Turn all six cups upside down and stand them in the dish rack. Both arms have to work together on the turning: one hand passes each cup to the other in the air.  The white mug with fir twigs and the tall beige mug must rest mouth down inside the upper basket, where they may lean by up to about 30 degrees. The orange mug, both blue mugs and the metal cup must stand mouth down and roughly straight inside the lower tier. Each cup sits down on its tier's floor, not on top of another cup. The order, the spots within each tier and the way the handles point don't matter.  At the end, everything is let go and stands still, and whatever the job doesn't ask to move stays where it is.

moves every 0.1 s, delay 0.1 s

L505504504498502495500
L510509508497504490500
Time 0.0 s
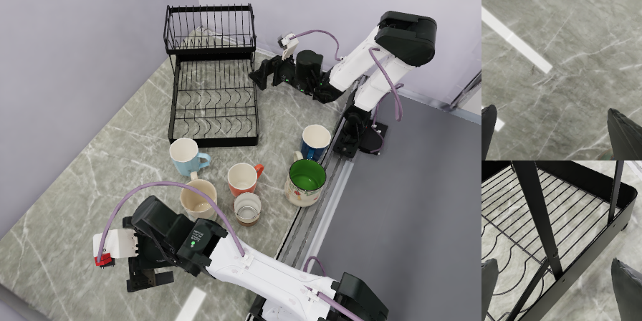C559 R517681447429509570571513570087 L447674294425566497481483597087

L515510527493511481483
L516505547491518474483
L512495566489526473471
L511493571488529472483
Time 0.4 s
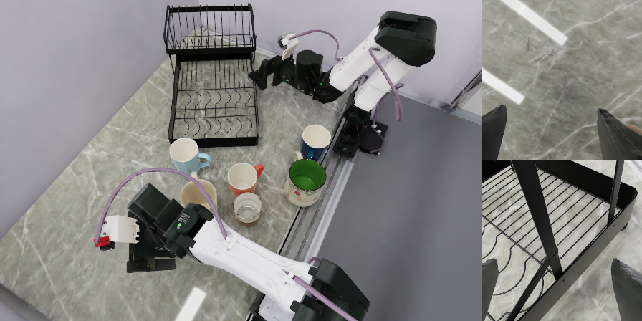C559 R517681447429509570571513570087 L450677302438578499491494599069

L512494568486532474473
L512494567486534476484
L513494566487537480489
L513495565489539482500
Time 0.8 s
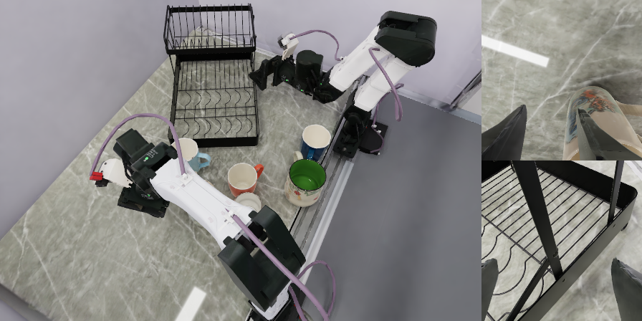C559 R517681447429509570571513570087 L449676329461592506525505597041

L514497565491541484500
L514498565494541486500
L514500563498538489500
L514502560500535491500
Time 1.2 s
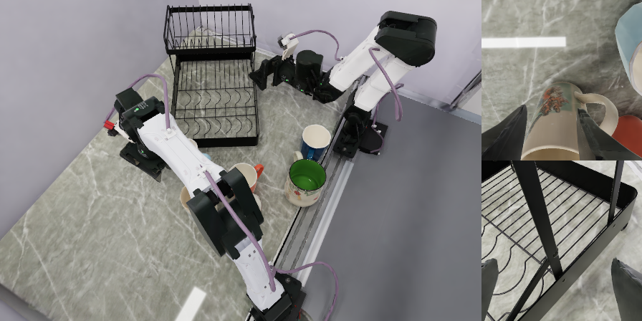C559 R517681447429509570571513570087 L449676352475596513559505580041

L510500544502525494500
L506498530502515498500
L506497511501508498500
L504494503501504499500
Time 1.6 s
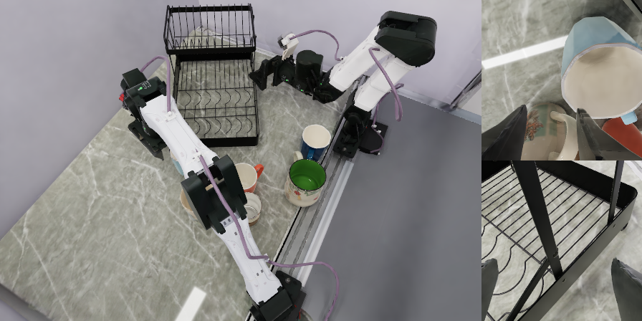C559 R517681447429509570571513570087 L450678364481596519573501568041

L504493502501503499500
L504493502
L503493502
L503494502
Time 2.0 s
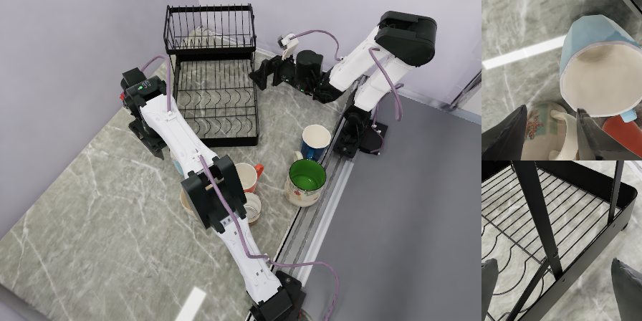C559 R517681447429509570571513570087 L450677364481596519574501567041

L503496502
L503500501
L502501501
L502502501
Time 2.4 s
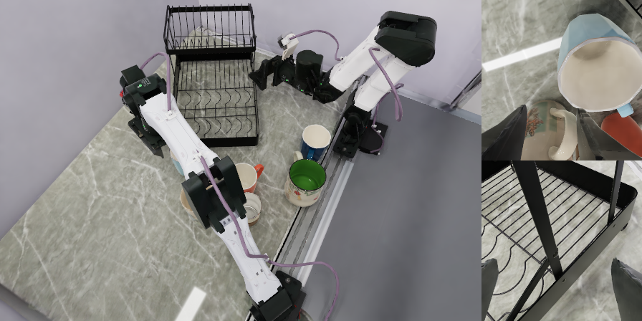C559 R517681447429509570571513570087 L451676364482596520575500566041

hold
hold
hold
hold
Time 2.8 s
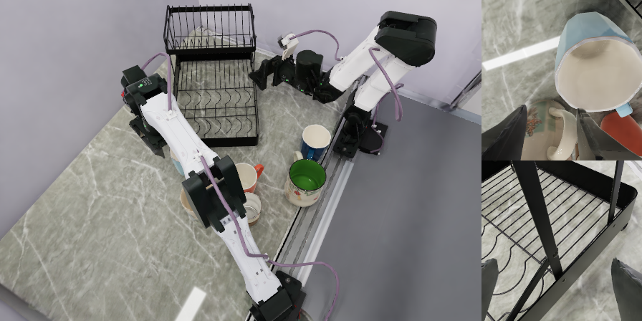C559 R517681447429509570571513570087 L451676364483596520575500566041

hold
R505506499499501497500 L499501503501499501500
R509511497498502494500 L498503507503499502500
R519512489496502492500 L499515510503499502500
R527509482495503492500 L500525512502499502500
R528501475492502497500 L499530510502499502500
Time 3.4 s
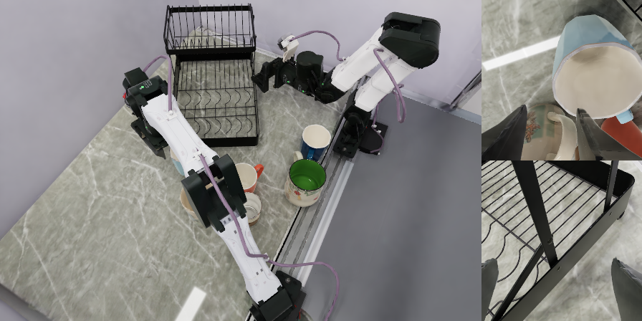C559 R520682444430514570571511570087 L452683365484597518576500565041

R526499474488501500500 L497528509504499503500
R522503477485501501500 L496526505504498503500
R519507478482501501500 L496521502503498503500
R513507475480501502500 L496506502504498503500
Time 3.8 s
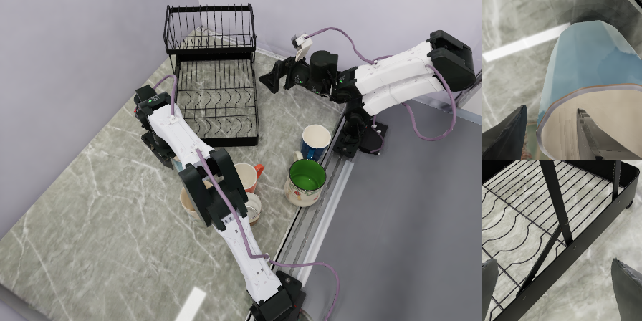C559 R525676437427513567568521570087 L454695364487598515577501564041

R508502472478501504500 L496496501504498504500
R501490466476499507500 L497491501504498503460
R496478464474499510500 L497488500504498503460
R491472459472496511500 L498478500504498503473
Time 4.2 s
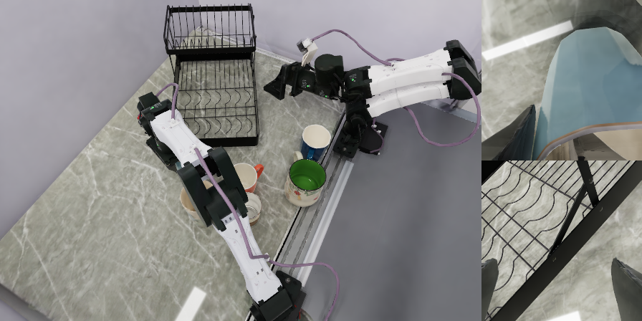C559 R526675425422522558561541567087 L454700364487598514577501564014

R488472456470495511500 L500471499504498502487
R485476453469491508500 L499459498503499503487
R482476450468488508500 L499447496503500503487
R480476448468484506500 L491429503507506511490
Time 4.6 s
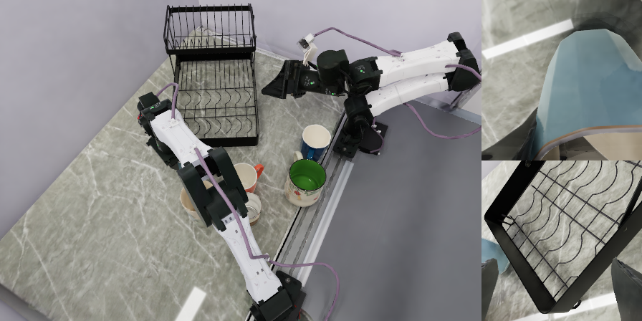C559 R522669412414529543550564558087 L454697363488598513577501564014

R478475444468481506500 L484419510511511519490
R479473444469478507500 L482406511514521531490
R480471445470476507500 L482390513518528541490
R482470450472475508500 L487380511522533547490
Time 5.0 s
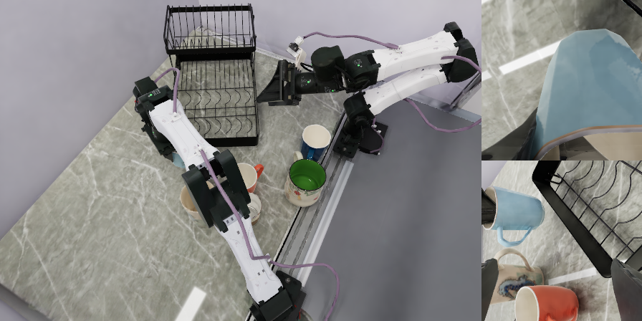C559 R517667398409536518540579546087 L452682366477595522585509551014

R481464454473475511500 L490379509525535550490
R481460460474475513500 L494389505525535550490
R481457464476475514500 L496401504524535550490
R482455468477475516500 L500413502524535549490
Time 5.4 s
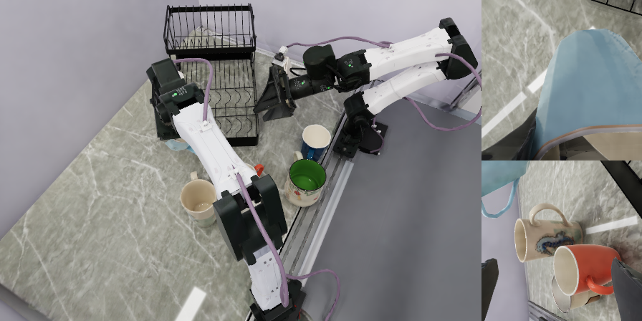C559 R513666388407537493532588534087 L454660364460579547591532525014

R482454470479474517500 L505417502524535549490
R481450474480474519500 L511421501526537549490
R479450477481474519500 L517420501528539549490
R474449480482475518500 L523423498530541548490
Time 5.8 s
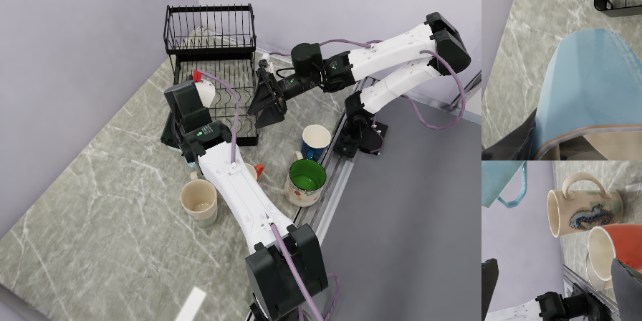C559 R507664382410528468523595520087 L458651359457558569580560498014

R470446482483476518500 L527426496531542548490
R463445486485480517500 L527431492531541548490
R458447489486483515500 L530435490531541548490
R456450492490487513500 L533440489530541548490
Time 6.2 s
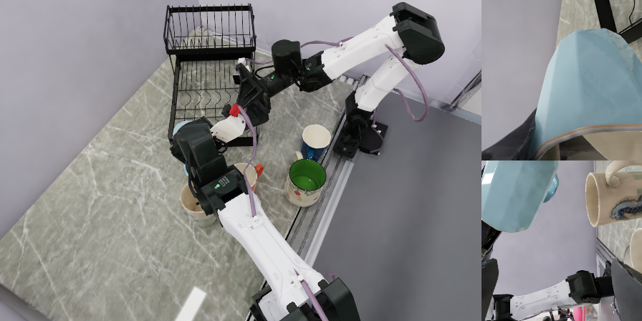C559 R497658378416516448515599505087 L466646354475535590554583483014

R455453494492491511500 L535443487530541548490
R467460496496494510500 L531449487528537544490
R477467497498497509500 L527454487525533541490
R489476498500498507500 L517461490520522531490
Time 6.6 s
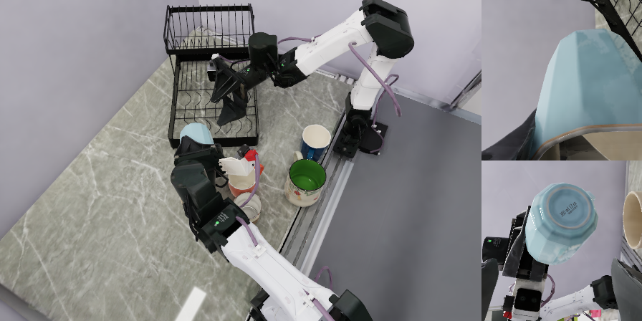C559 R483649377420506441509600498087 L471643350504513599520597486014

R494482499500499506500 L507468492515512522490
R495484499500499506500 L504473495511506515490
R496486499500499505500 L501476496509503512490
R496486499500499505500 L500478497508501510490
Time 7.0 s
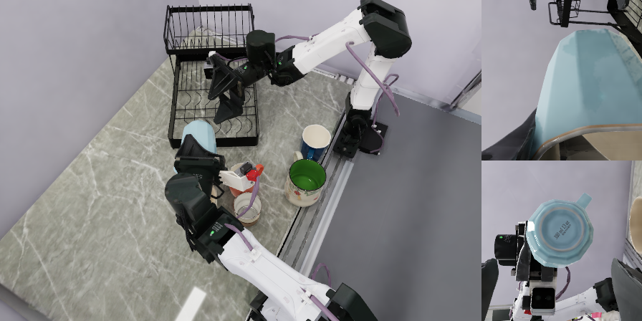C559 R482648377420505441508600498087 L473640349512507599509599491014

R496485499500499505500 L499479497508500509490
R497486499500499505500 L498479497508500509490
R498490499500499504500 L498480497508500509490
R499496499 L498481497507500508490
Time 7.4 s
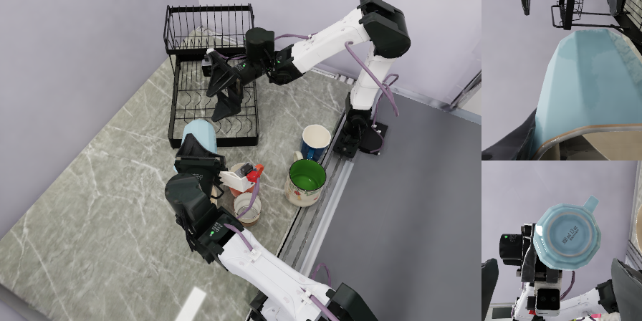C559 R481645377420502440504600498087 L473639348513506599506600493014

L499484498506500507490
L500488499504500505490
L501491499503500503490
L500495499
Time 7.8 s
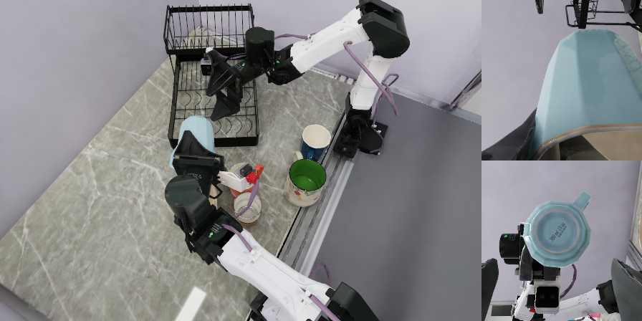C559 R481645377420501440503600498087 L473636348513502599502600497014

L500497499
hold
hold
hold
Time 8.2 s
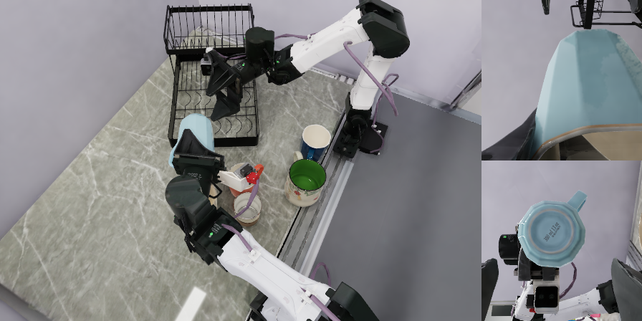C559 R481645377420501440503600498087 L473635348514501599500600499014

hold
hold
hold
L499502500
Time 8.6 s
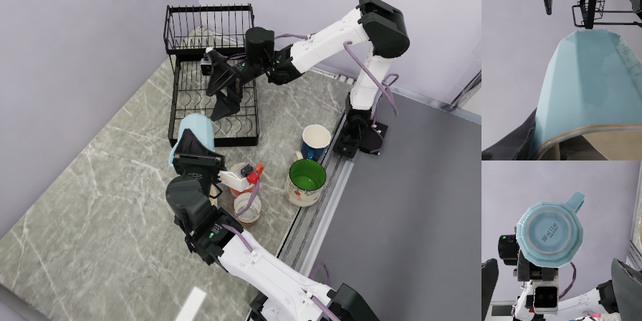C559 R481645377420501440503600498087 L473634348513501599500600499014

L499502500
R499499499500502499500 L499502500
R497499498500505499500 L499502501
R497497487500507499500 L500502501
R496494478499509499500 L500502501
R491493469499509499500 L499502500
R486491467498509500500
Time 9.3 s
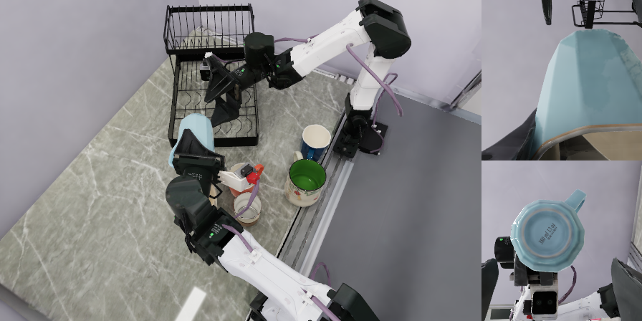C559 R480645369420502440504600498087 L473634348513501599500600499014

R477492473499508500500
R470495478499506500500
R468503486500505498500
R472508490500504497500
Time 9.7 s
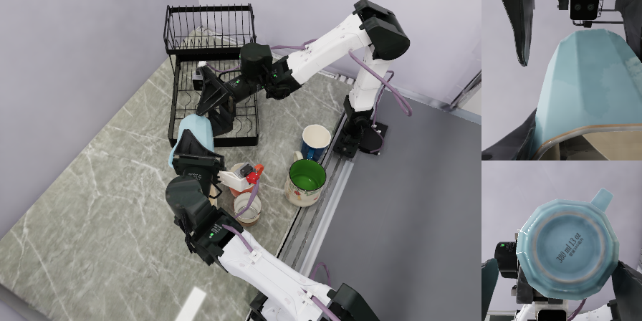C559 R475641359419499441501600497087 L473635348513501599500600499014

R482505493500503498500 L502500501
R489502497500503498500 L502500501
R494503501500503498500
R496503502500503498500
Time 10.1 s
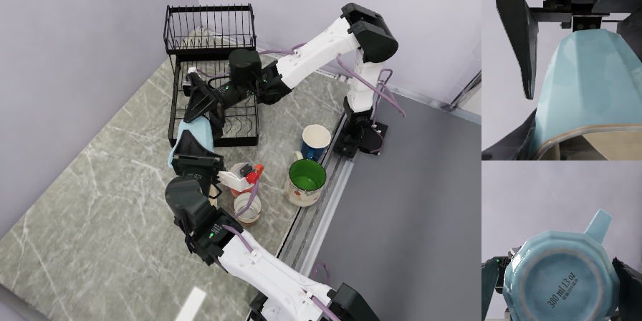C559 R470642356419500442502600497087 L472635348512501599501600499014

R496503503500503498460
R496503502500503498460
R497500502500502500460
R497499502500502500460
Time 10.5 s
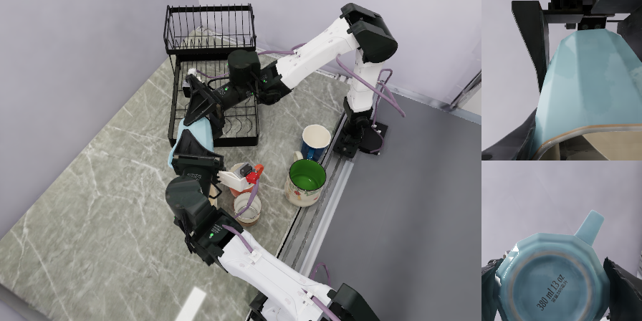C559 R470643356419502442504600497074 L472634348512501599500600499014

R497499502500502500460
R497499502500502500460
R498487502498502504490 L503513497496501495514
R500475502497502508490 L506525495492503490507
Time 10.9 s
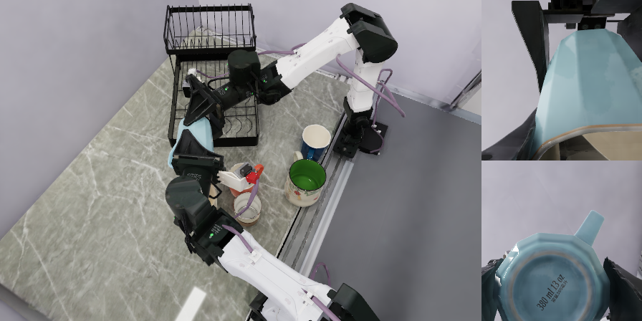C559 R470643356418502442504600497074 L472634348512501599500600499014

R500478504498501507490 L507527482492503488526
R501481505499500506490 L508529471491503487517
R498490515503503504490 L503535465487496481514
R496498525508505501490 L499539465483490475500
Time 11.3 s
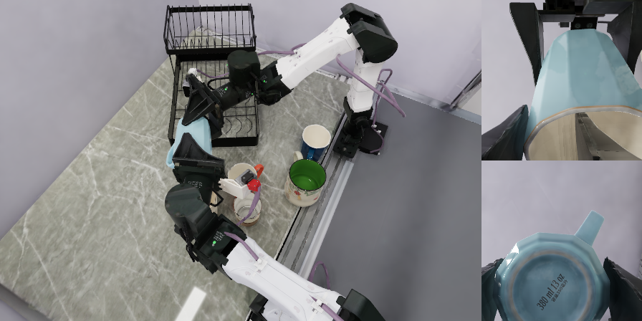C559 R469644357417503444505600498074 L473635341512503599504600496039

R495508539520512498490 L499549474477482467500
R493513552531519495490 L497557480471475461500
R494509562540523495490 L498555488468469460500
R497501566546523495490 L502551492468466461500
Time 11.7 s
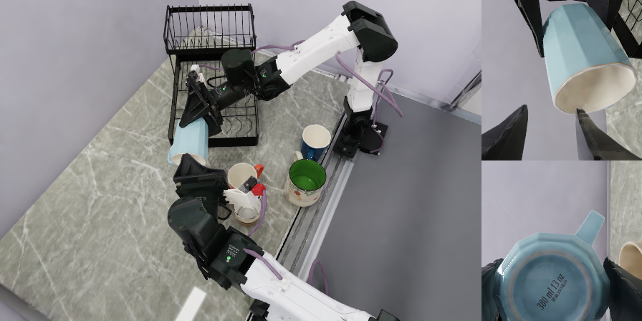C559 R467654366413521456517598515074 L474642335500516599525596484039

R497497570548521494490 L509551494468465463500
R497500575549521492490 L512553492467464465500
R496506579548521487490 L517554493465464467500
R496511581548521484490 L522554494464465468500
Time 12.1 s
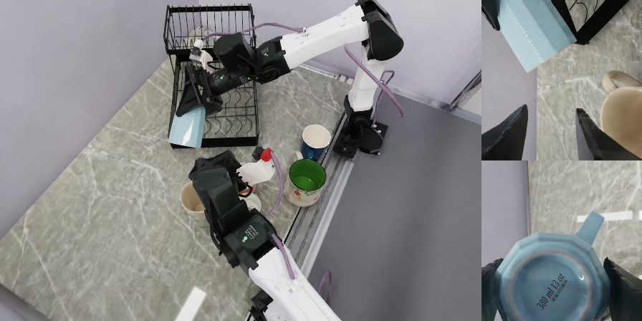C559 R464656383410543490533580550074 L482650337488542590556578471039

R495514581546521480490 L529554494461467469500
R495521581545522477490 L535552492459469470500
R497522580543523474490 L540547492457473471500
R498518579542524474490 L544543492457476472500
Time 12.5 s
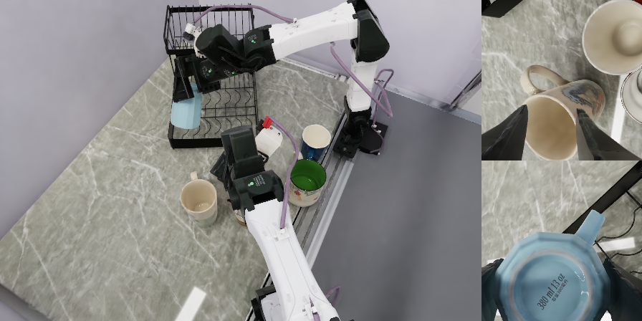C559 R461661403422555528556545570074 L493663342489574566581545463039

R495512572537524477490 L543541496458481474500
R493507566533523480490 L543540498460486476500
R491502548522517488490 L530530499471491484500
R491498533513511495490 L521520500481496490500
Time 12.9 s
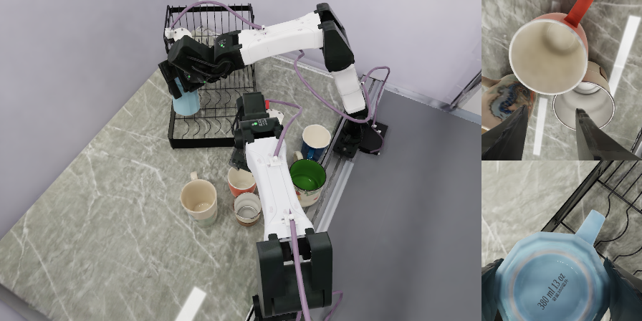C559 R454669420445555563577504564074 L506675348502595532594509467039

R499494522507506499490 L512509494489498494500
R502488516504504501490 L508502493493499496500
R503487514503503501490 L506502492494500497500
R502487514503503502490 L506504490493500497500
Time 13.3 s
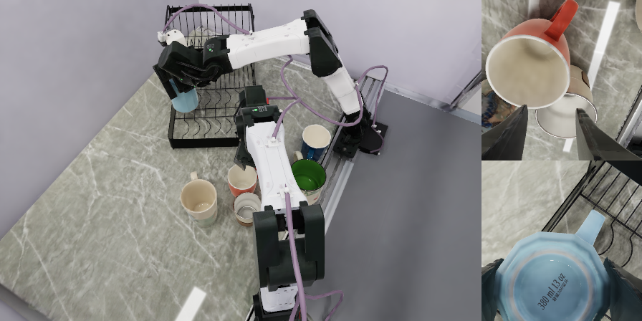C559 R453670422448554566578500562074 L507676349504596529595506468039

R502488514503503502490 L506504490493500498500
R503489514503503501490 L505504490493500498500
R502490512502503501490 L505504492494500498500
R501490508 L504503493496500499500
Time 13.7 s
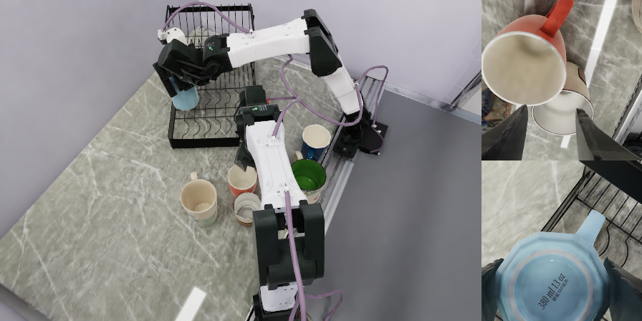C559 R453669424449553567579499561074 L508677348505596526595504468039

R501492503 L502502496
R501496499
R501499498
R501499497
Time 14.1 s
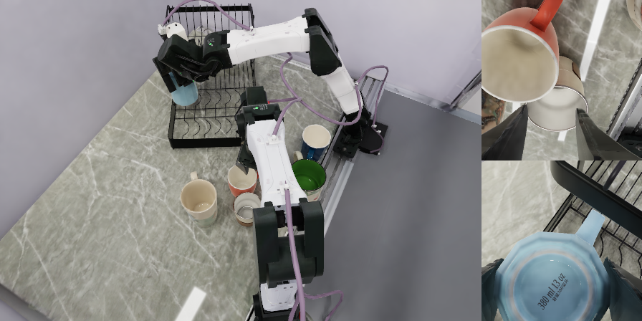C559 R453667426449552569580499560074 L509677347506597523595502468039

R501499498
R501499498
R500499498
R500499498
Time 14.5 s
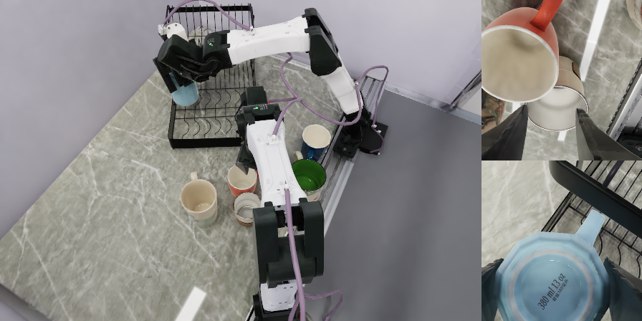C559 R453668426450552569580499560074 L509677347506597523595502468039

R500499498
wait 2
R499499499500500503490 L499502505502500500500
R497500498499500505490 L499505509504500500500
R498511496499499506490 L499517512505500500500
R500521495499499506490 L499530513506500501500
R501533495499499504490 L499541508504500500500
R499538496499499504490 L499545507
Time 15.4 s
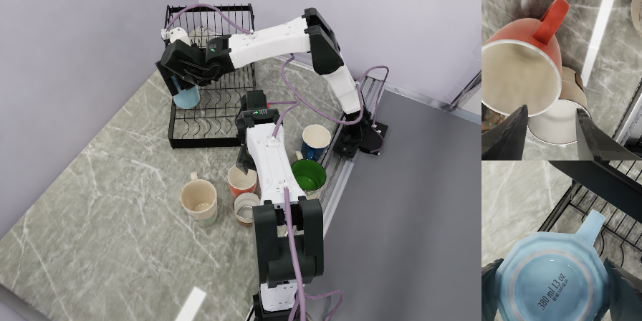C559 R455674426449552569580499560074 L509684348506597525595503468039

R498536496499499504490 L499540506502500500500
R498536496499499503490 L499538504501500500500
R498531496499499502490 L499529501499500500500
R498528496499499501490 L499522497497500500500
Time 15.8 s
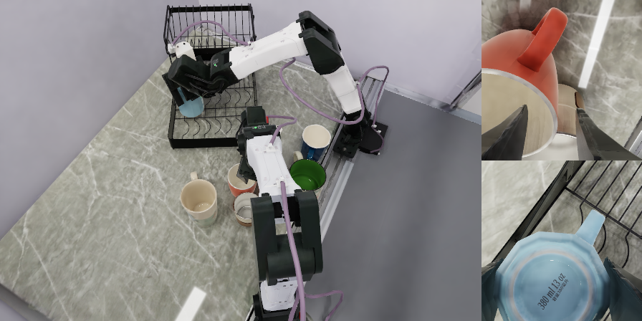C559 R456683426449551569580499560074 L509695347506597525595502468039

R499525496 L499513498498500500460
R500525496499499498490 L499509499499500500460
R501523496499499497490 L499502498499500500474
R500521496499499497490 L498497497498500501493
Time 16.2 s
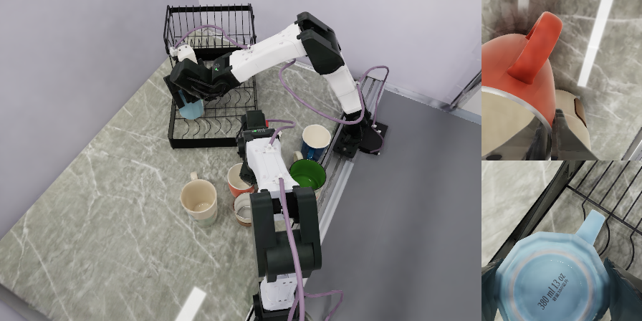C559 R456684426448551569580501560074 L509696347506597524595502468007

R500521496499499497514 L496485503499500502493
R500521496499499497514 L495473509500501503493
R503520495499500496513 L489458524511505509493
R508520493499500494500 L484449537522508515493
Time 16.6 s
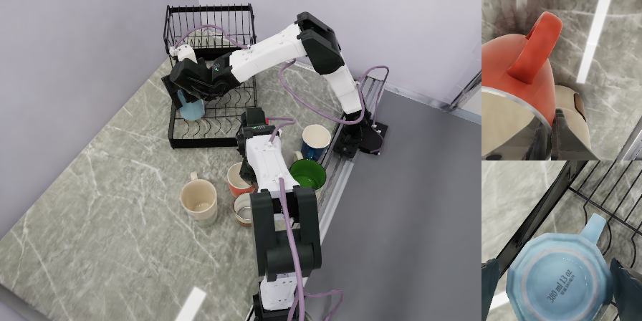C559 R455684426447550569580502560086 L509692349506597525595502468007

R510509484497497495500 L479444539534515524493
R510499475494495497500 L474433542546519530493
R509485461485486506500 L470426538552524534493
R507471449476477514500 L468425534553526535493
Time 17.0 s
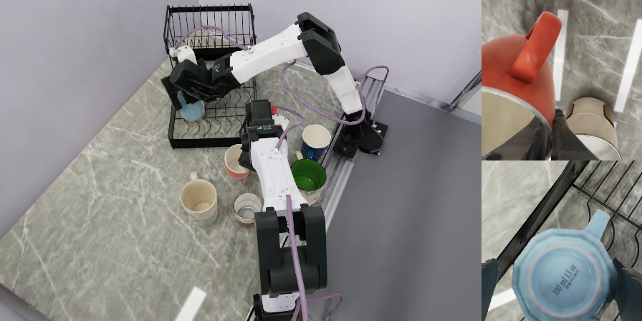C559 R456682423446551567579503561086 L505681355497586551586528457007

R512465439465470521500 L466427530551527536493
R512462433458467526500 L465428527551528537493
R517469432453467524500 L465427520550529538493
R521477432451467520500 L469423515551531539493
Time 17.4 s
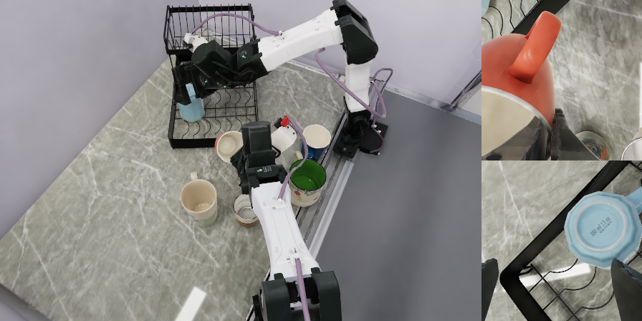C559 R462667408420549534556541572086 L496672356495561579563564455007

R524478435450467517500 L474419509551532541493
R527476435449467515500 L477417503552533543493
R530469436449465514500 L479420495550530544493
R532463438449464513500 L480424489548528545493
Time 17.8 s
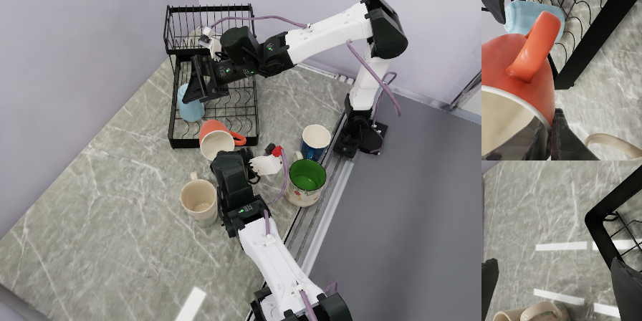C559 R469658394408539494529578555086 L485665355503531595535589470007

R534459444450463512500 L480435486541522541493
R537458447451462511500 L480445486534517537493
R537465454457464508500 L483464490523510526493
R536471460462466506500 L486478493514504517493
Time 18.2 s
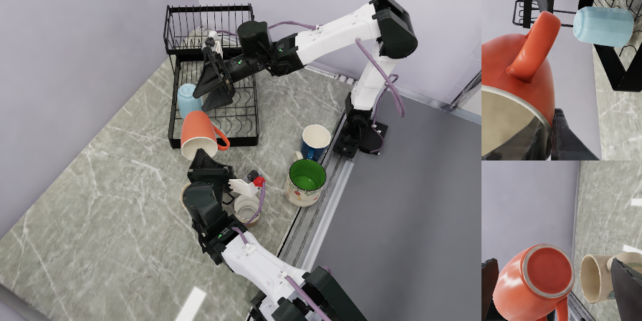C559 R476646382410514458506598520086 L474658351511508599512599491007

R526488473475475502500 L494480496510502513493
R516506484485484498500 L497480497509501512493
R508518492493490494500 L498480497508500511493
R504526495496493492500 L498481497508500510493
